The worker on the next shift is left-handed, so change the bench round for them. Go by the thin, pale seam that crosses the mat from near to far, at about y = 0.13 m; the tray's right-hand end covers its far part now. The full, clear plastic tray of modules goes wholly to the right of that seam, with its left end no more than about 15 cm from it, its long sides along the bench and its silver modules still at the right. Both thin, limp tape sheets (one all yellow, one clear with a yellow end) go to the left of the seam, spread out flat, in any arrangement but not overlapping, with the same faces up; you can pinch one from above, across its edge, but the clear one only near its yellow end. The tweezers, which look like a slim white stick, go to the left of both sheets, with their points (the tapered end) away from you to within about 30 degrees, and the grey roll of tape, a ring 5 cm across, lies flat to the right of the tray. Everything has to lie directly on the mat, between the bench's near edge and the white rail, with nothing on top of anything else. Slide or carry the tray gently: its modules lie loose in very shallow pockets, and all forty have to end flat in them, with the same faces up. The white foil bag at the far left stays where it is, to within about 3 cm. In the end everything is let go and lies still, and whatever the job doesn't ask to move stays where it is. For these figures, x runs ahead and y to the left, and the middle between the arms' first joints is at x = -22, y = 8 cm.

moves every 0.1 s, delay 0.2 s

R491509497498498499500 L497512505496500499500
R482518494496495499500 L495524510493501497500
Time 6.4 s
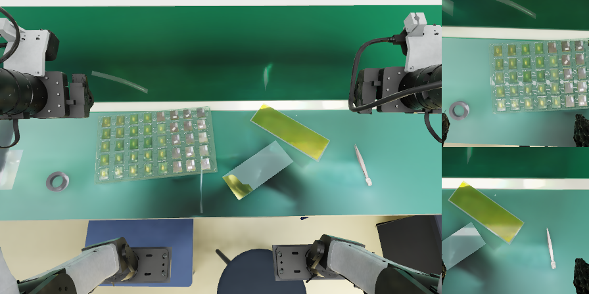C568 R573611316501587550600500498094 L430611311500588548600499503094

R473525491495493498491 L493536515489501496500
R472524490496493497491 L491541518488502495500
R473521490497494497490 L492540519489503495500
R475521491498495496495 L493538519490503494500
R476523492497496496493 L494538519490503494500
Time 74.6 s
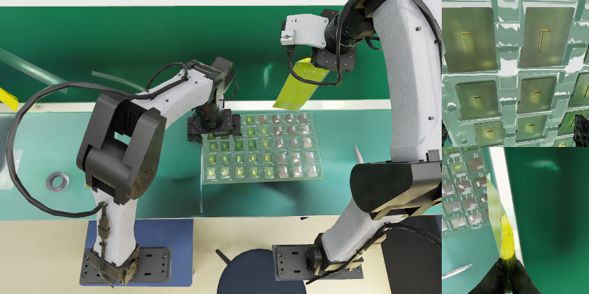C568 R552621343494596528518473595008 L499682322519597489598481506093

L518497502500500496500
L515496502500500496500
L513496502501500496500
L513497502501500496500
L513497502501500496500
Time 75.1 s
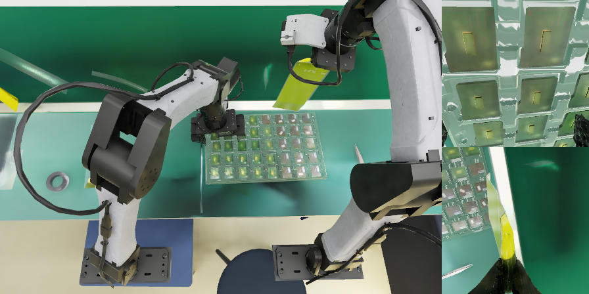C568 R552621343494596528518473595008 L501682322519598489598482506094

L513496502500500496500
L511497502500500496500
L509497502500500497500
L506497502
L504497502
L502498502
L500498502
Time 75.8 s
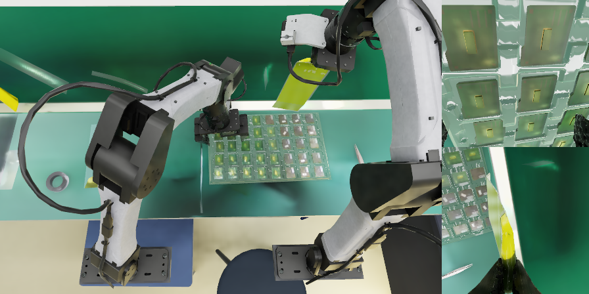C568 R552621343494596528518473595008 L504682322521597488598479506094

L499498502
L499499502
L499499502
L499499502
L499499502
L499499502
L499499502
L499499502
L499499501
L498499501
L489490501
L479480501
R486500502501499502493 L470471501
R473501504502498504493 L461462500
R461502506503498505493 L452461493502502501500
R452502509504498507493 L448467486502504502500
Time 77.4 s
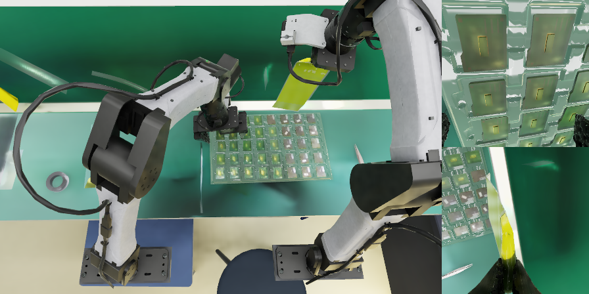C568 R551621343494596528517473595008 L501678325524597490597477507094

R449503512504499508493 L445479476502506504500
R449504513504499509493 L442491471502507506500
R448504514504499509493 L441498470503508507500
R446500515506499510493 L441499475506508507500
R445498515506499511493 L443499481508508506500
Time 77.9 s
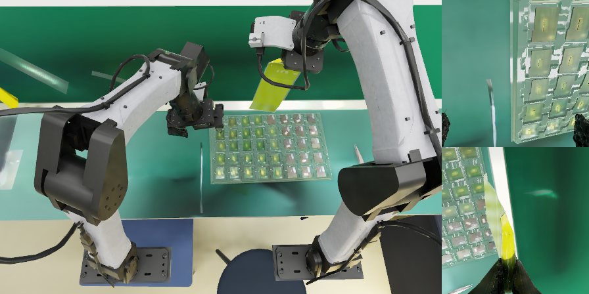C568 R534623344488595529514473595008 L485669320526596495597474504094

R444495516507499512493 L444499483510508506500
R444495516507499512493 L444500483510509506495
R444495516507499512493 L445501482510509506495
R443495515507498512493 L445502482510509506500
R443494515507498512493 L446502481509509507500
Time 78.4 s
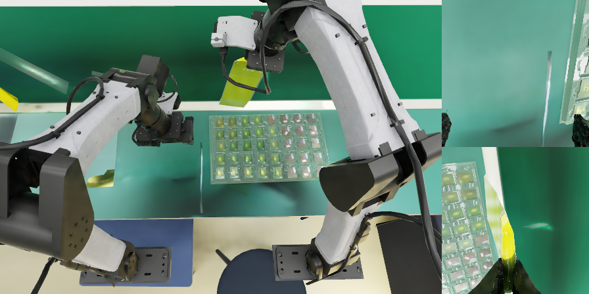C568 R516624346481593532512470595008 L467668314525597504597475496089

R443495514506498512493 L446503480509510507500
R442495514506498513493 L447503480508510507500
R444500509504498511493 L448504478508510507500
R445505504502498509493 L450504477508510506500
R451512494498498505493 L451504476508511506500
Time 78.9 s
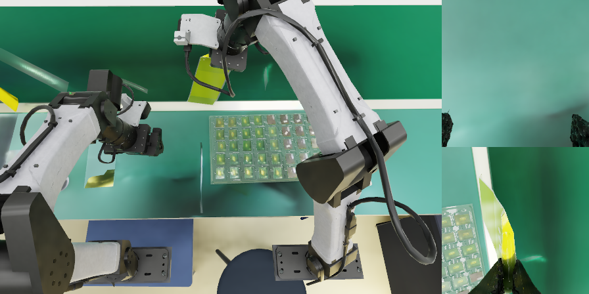C568 R498626349473590535511467594008 L448668310523596514597479489089

R457517486495498502493 L453504477507511505500
R465519477493498499493 L456504477507512504500
R472520470491499497493 L459504476507512503500
R476520464490499495493 L462504475507513503495
R479522461489500494493 L463503476508513502495
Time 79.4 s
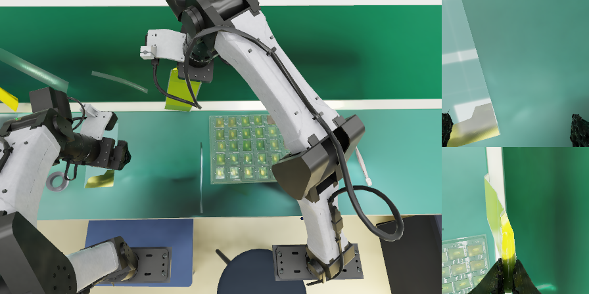C568 R483633343471592528507473596008 L428668304519595524597485483089

R481527460488500492493 L465503476508513502500
R484531460488500491493 L466504476508513502500
R486536461488501489493 L467505477507513501500
R488538462488502488493 L468506479507513500500
R488537463489502488493 L467505481507513500500
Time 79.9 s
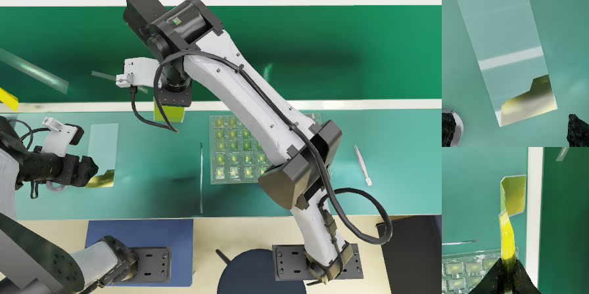C568 R474640329476596517501483599008 L410667297517593533596491475085

R490537462489502487493 L465501484508513501500
R492537462489502487493 L465499485509512501500
R494538462489502487493 L467500484508512500500
R498539462492502489493 L478501484507511499500
R500540462494502491493 L489501486505510498500
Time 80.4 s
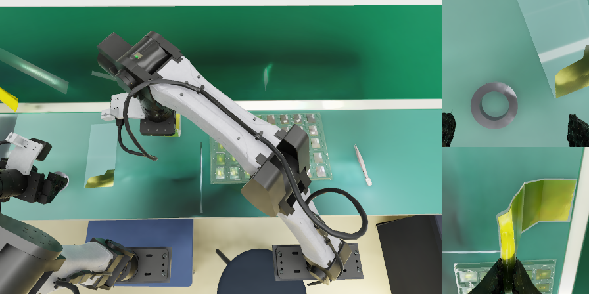C568 R468652316487599506499494600008 L391668292516589542594498467085

R499537464497502495493 L503501489502508496500
R492523471502502502493 L510501491500506495500
R488514475505502506493 L514502491499504494500
R486511477506502507493 L515502491498502493500
R486515476505502507493 L514502490498501493500
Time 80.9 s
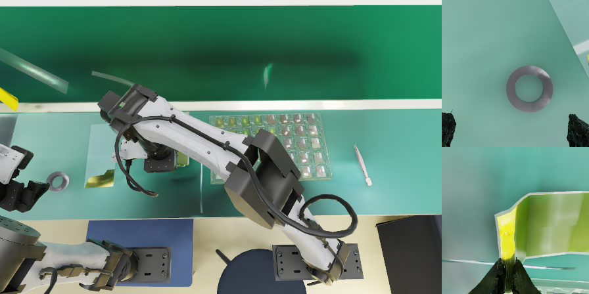C568 R471672300504600495499505600008 L385668291516588545592504460085

R487516477505502506493 L514503490498501493500
R489510484504502506493 L512503491498501494500
R488504487505502507493 L510503494498501495500
R489500489505502507493 L508502496498500496500
R491499488504502506493 L505502498
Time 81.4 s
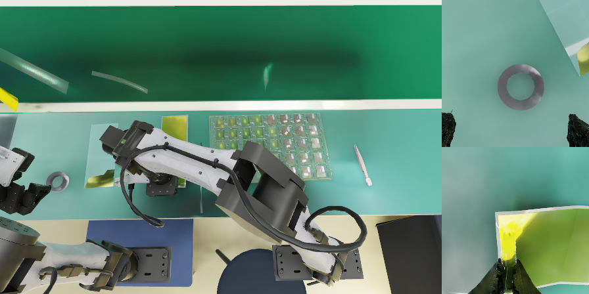C568 R470682291503600496499504600008 L387668289520587544591500459085

R492498488503502506493 L503501499
R492496490503501505493
R493494493503501505493
R494494491502501504493
R494495489502500504493
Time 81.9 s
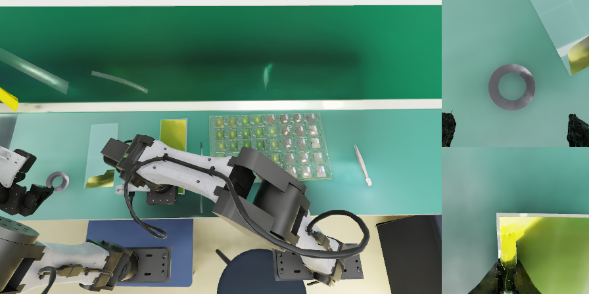C568 R470686288501600498501502600008 L388668288522587544591498459085

R495496487502500504493
R495497486502500504493
R495497486501499503493
R495497487
R496497487
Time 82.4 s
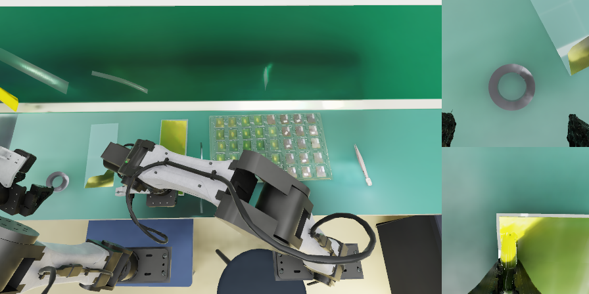C568 R470686287500600501501499600008 L388668288522587544591497459085

R496497488498499502493
R496497488
R496497489
R497497489
R497498491
R499498494
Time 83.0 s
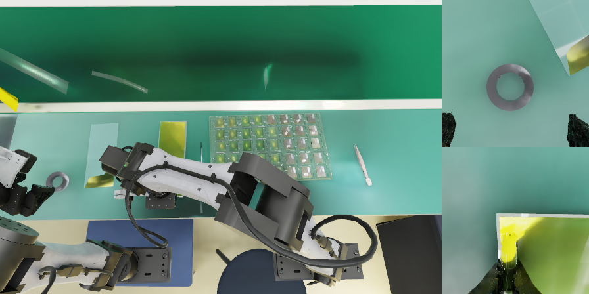C568 R469686286499600502500498600008 L389668288523587544591497459085

R499498498
R500498500
R500498501
R500498502
R501498503
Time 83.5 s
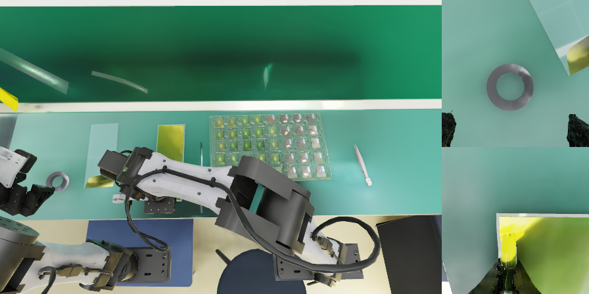C568 R468686283498600499500501600008 L389668288523587544591497459085

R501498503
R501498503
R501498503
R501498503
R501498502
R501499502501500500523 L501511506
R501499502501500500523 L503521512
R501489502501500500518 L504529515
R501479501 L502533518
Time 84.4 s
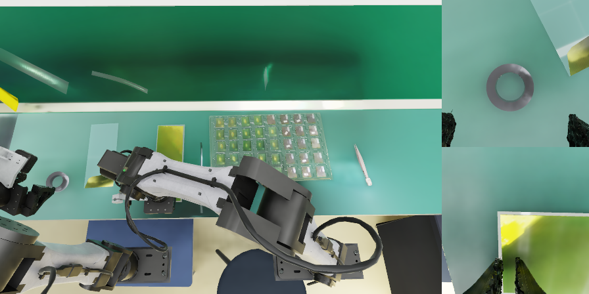C568 R468685283497600499500501600029 L389671289522587544591497460085

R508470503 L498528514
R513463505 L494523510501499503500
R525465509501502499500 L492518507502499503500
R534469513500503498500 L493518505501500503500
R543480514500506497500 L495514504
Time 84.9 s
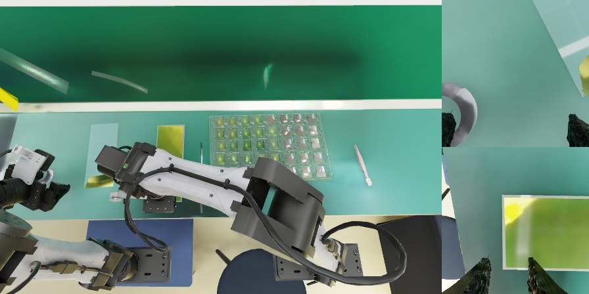C568 R470676284495600500501500600030 L391680293523587544591496460085

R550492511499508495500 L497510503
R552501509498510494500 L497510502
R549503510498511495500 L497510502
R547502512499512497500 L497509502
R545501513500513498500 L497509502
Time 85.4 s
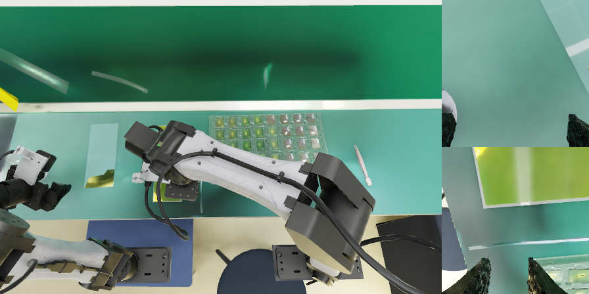C568 R487670290496600500514500599030 L391681293523587544591497460084

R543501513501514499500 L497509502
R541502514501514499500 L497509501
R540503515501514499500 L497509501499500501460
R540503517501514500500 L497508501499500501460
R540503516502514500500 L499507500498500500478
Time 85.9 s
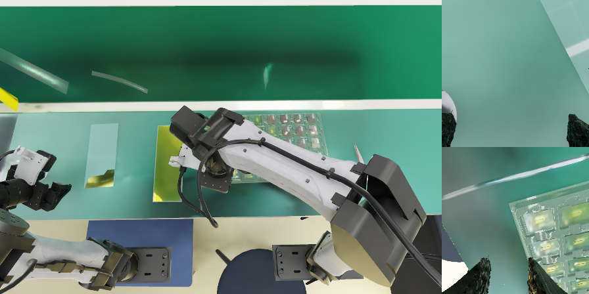C568 R506669294498600499533501595030 L390682294521587545591498460065

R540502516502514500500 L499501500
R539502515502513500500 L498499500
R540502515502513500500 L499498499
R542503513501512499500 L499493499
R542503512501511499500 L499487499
